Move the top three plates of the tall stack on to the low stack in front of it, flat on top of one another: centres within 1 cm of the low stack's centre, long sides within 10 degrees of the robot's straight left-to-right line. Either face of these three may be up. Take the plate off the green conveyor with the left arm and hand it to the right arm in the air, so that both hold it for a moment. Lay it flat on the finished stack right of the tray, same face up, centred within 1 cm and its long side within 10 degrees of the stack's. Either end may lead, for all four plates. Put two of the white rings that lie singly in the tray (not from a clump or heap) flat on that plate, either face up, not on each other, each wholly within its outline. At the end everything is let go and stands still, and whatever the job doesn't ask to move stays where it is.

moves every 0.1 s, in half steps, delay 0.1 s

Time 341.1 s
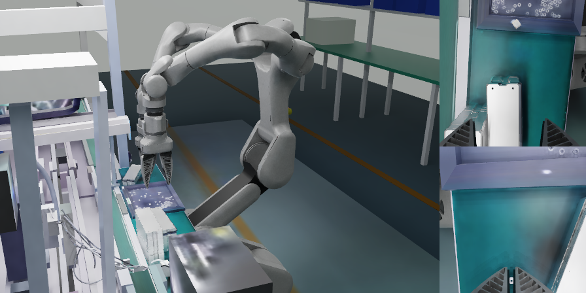C520 R421710749501600501404501471004e456577806 L447671628499600499592502540065e518540625 E500530

R475470503499514502500
R468486504499520502500
R453492504499530502500
R446496506500536500500
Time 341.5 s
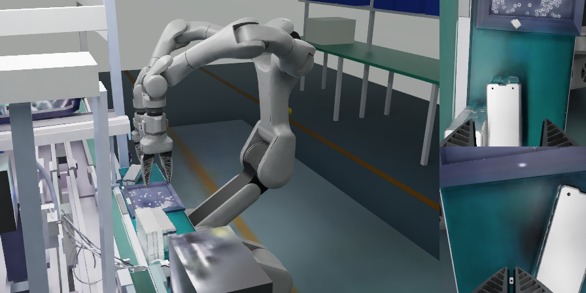C520 R416705750500600501402501481004e456576806 L447671628499600499592502540065e518540625 E500530

R449500507500532500500
R458502508500528500500
R468508504500518500500
R471514501499510502500
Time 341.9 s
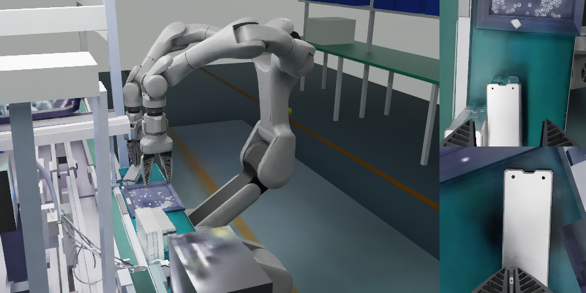C520 R407705753501600501400501502004e455578803 L447671628499600499592502540065e518540625 E500530

R486516496
R495514491
R496510488
R497506486
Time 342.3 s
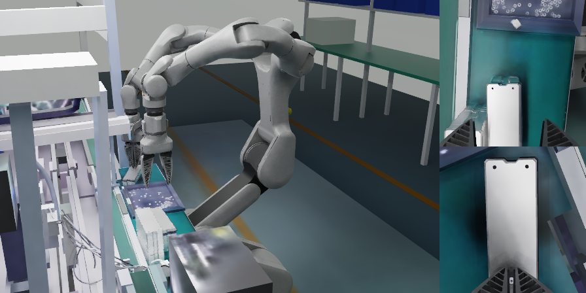C520 R404707754501600502400501506004e454580802 L447671628499600499592502540065e518540625 E500530

R497504486
R497502486
R496500488498498499516
R496500488498498499516
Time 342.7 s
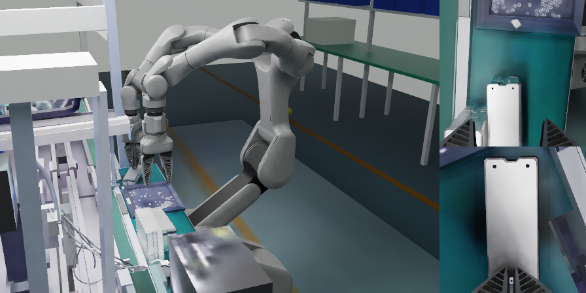C520 R404708754501600502400501506007e454581802 L447671628499600499592502540065e518540625 E500530

R498500488497498501509e500510500
R499502493e501510503
R501492503
R500478504
